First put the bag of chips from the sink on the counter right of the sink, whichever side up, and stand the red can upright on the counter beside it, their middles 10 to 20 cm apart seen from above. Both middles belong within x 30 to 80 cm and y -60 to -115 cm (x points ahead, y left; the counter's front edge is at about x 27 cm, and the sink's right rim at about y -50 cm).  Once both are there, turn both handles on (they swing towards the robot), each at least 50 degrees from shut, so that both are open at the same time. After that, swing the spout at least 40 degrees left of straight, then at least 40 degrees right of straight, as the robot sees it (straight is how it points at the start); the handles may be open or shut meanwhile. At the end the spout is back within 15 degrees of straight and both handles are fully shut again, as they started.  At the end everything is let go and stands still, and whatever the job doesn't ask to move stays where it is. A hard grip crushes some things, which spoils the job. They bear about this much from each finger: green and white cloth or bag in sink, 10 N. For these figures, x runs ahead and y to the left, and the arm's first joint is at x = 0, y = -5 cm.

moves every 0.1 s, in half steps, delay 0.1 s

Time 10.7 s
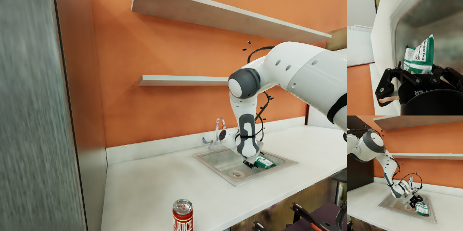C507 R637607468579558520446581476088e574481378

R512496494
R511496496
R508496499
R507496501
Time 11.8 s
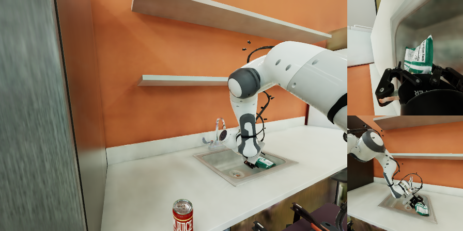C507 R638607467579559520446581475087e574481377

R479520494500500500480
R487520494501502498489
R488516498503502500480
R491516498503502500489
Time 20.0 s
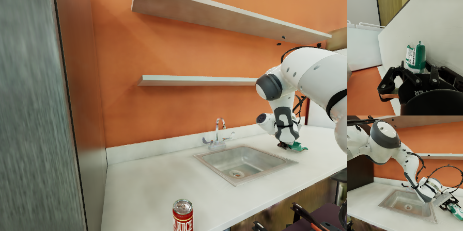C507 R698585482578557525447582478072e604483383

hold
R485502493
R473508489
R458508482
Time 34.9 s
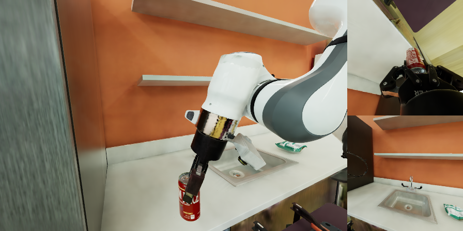C507 R507561337467594510471500404058e621436314

R499494556501512498490e486496492
R504492592501520498490e476494489
R511492631502526497490e466492485
R519490666504532495490e453490486
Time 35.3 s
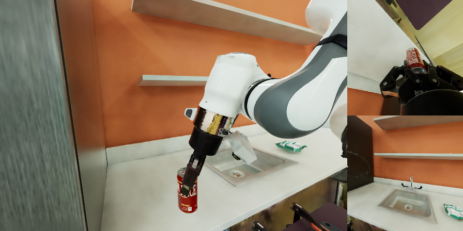C507 R506560345468594512464499407058e619436314

R534490695505538494490e441488491
R553490720503544492490e431488497
R574492738503548492490e424490509
R602494752502552491490e420492521
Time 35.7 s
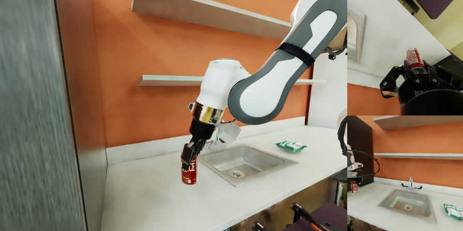C507 R512557373472594519445501416058e613434312

R631496760502556491490e417496534
R600500684502538491490e437498532
R622502681499540492490e441502542
R651506683498544493490e445506556
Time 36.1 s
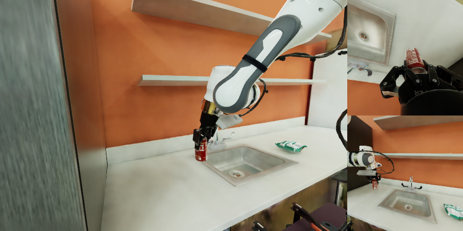C507 R530556409480594527425503434058e604434316

R704504710497554495490e448512571
R664504660499540494490e463510560
R692508657498542496490e471516572
R721514647497544498490e481520582
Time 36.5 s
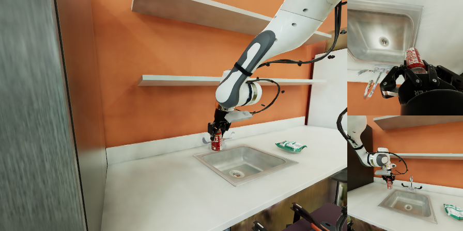C507 R556556436489595531411504455058e598435323

R672512608497534498490e489518565
R719514613497538498490e500522577
R753518603498544499490e517528585
R692514576497532500490e516524566
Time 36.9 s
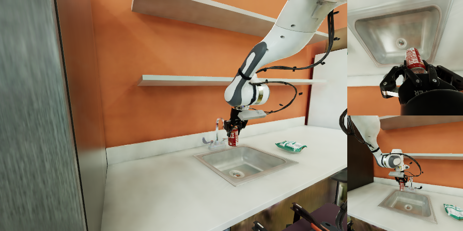C507 R587557453496595532403505475058e597437333

R730520567497536500490e531530573
R749524552498540503490e544534576
R791528539501546506490e562542580
R722522526500532503490e551534561
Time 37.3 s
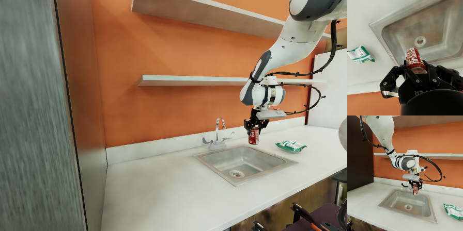C507 R624560462503595532400504496058e602441343

R727526509500532503490e562538557
R721528494501532506490e567540551
R740528481502536507490e580544548
R752530462503536505490e587546541
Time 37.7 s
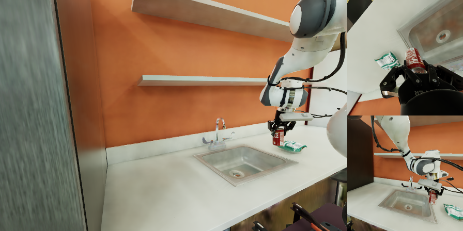C507 R662564462508595531401503516058e611446351

R738530451503532505490e588544531
R701528450503528505490e581540523
R659524457505522504490e569536516
R616516469505516504490e554528509
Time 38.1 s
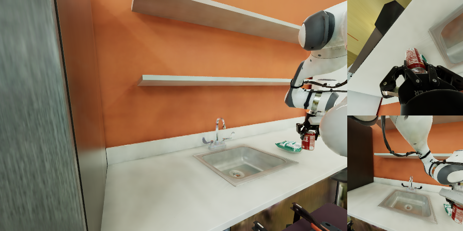C507 R698568452513594530406502533058e622452355

R571510485505510504490e536520506
R534504499503504502490e522512502
R511498506
R499496507
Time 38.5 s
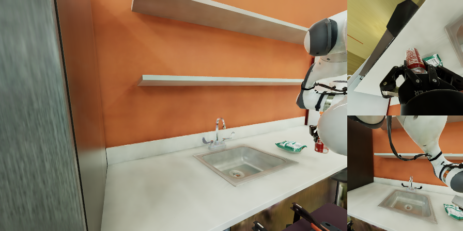C507 R710571448514594531408501539058e628455356

R499494504
R503494500
R506496499
R504496498
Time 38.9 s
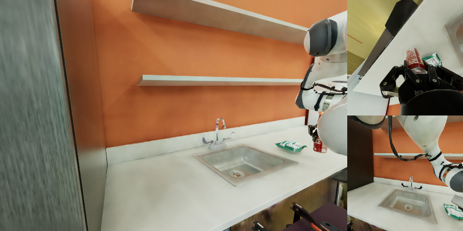C507 R710570449514594531408501539058e628455356

R502496497
hold
hold
hold
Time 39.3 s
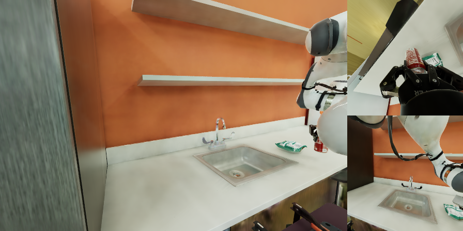C507 R711570449514594531408500539058e629455356

hold
R498520499
R498542499
R500552497
R504558498
R507552501
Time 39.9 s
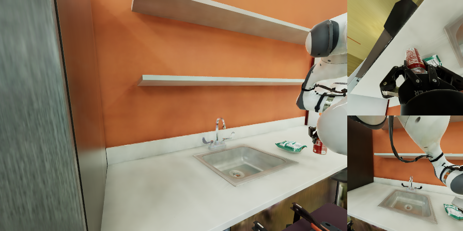C507 R709574449512594531408499538058e630456357

R509544502
R509540505
R511536506
R511526506
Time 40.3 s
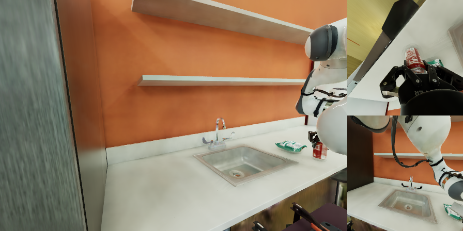C507 R709580448511595531407499538058e631459359

R511518506
R511510506502502497522
R510510503502502497522
R510510503502502497522
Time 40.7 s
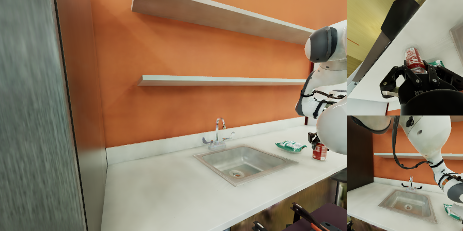C507 R709582449511594531408499538060e632460359

R510512503501502496516
R507514501500500497508
R504514501
R502508501
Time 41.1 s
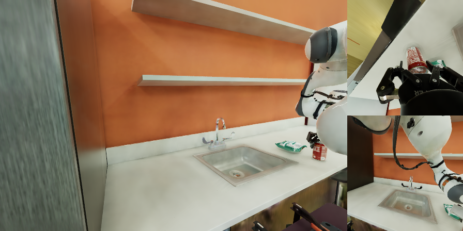C507 R710582449513594532408499538080e632460360

hold
hold
hold
hold
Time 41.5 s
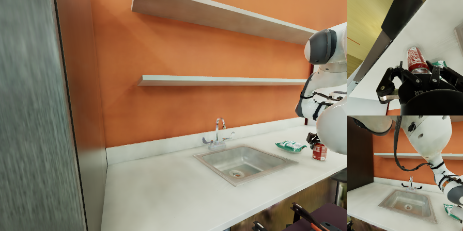C507 R710583449513594531408500538080e632461360

hold
R496482492
R493466487
R487432474
R483400461
R474378446
R465370434
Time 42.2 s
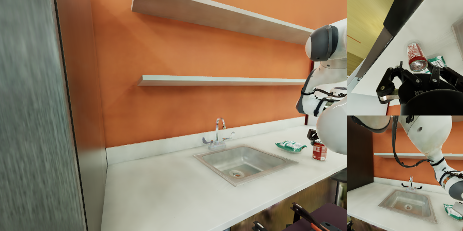C507 R712575450514593534408500538080e631458358

R461388433495502503500
R461410436495502503500
R465450447493504505500
R471478456493504505500
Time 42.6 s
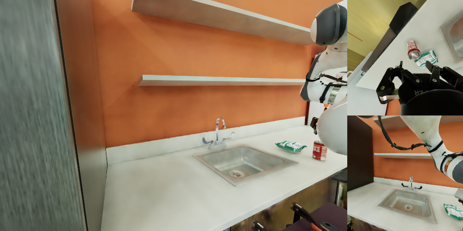C507 R710559445514593535407500537080e626449349

R476498466492504504500
R481504469493504502500
R483504474493504502500
R486500473493504502500
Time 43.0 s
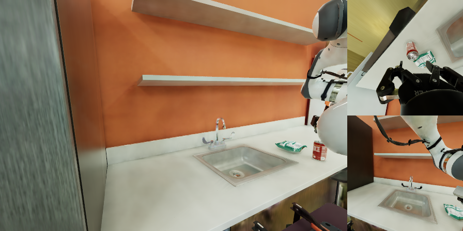C507 R708557443513593534407500537080e625447347

R487496477494502501500
R490494484
R492494491
R495496496
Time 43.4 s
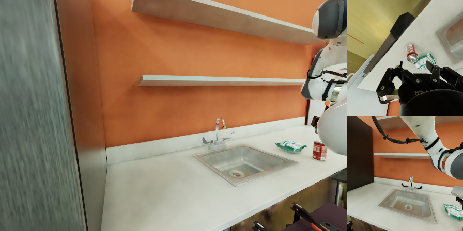C507 R707557441513594532408500538080e624446346

hold
R503502502
R503504502
R505504504
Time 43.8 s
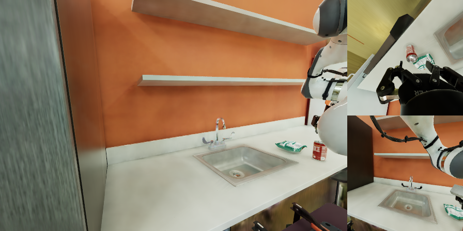C507 R706557440513594531408500538080e623446345

R505504504
R505504504
R505504504
R505504504
R505504504
R505504504
R505502504
R505500504
R503498505
R503498505
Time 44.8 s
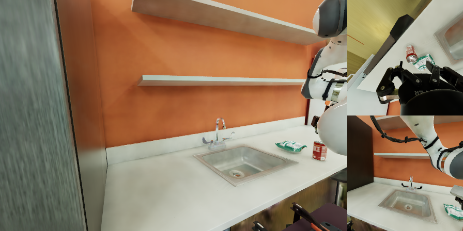C507 R706557440513594531408500538080e623446345

R503498505
R503500502
hold
hold
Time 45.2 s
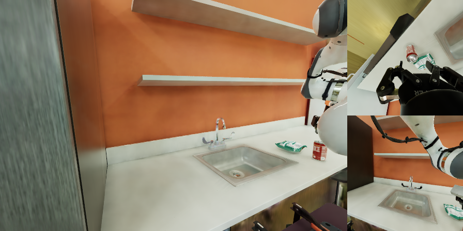C507 R706557441513594531408500538080e623446345

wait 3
R490498515502496501500e499502504
R462496557507486501500e495508516
R414494618513470500500e488516534
R355494683521452499500e479526552
R298494733527440498500e470536570
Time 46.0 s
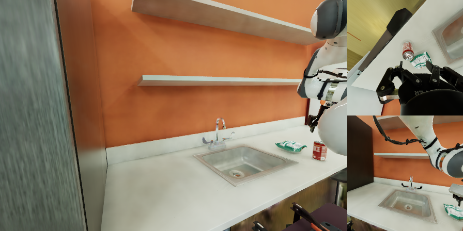C507 R701556449511593535405500530080e622447348

R342500681522454497500e476532560
R318500685525450497500e471538566
R289498685528444500500e467544568
R339496643526458500500e475534551
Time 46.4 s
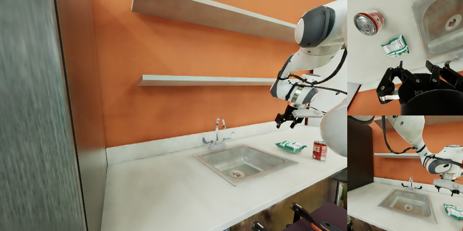C507 R671555478499588547400498503080e618451356

R302492650527456501500e467540555
R284494640530454501500e459542555
R264490634530452504500e455544554
R280492614529458502500e456542549
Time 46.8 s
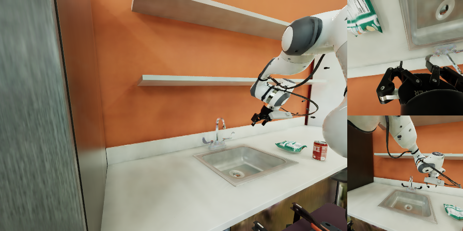C507 R639554499485581556403497477080e612456363

R341496581522472502500e467534538
R419498548514486501500e484522523
R475498526508494499500
R503496512
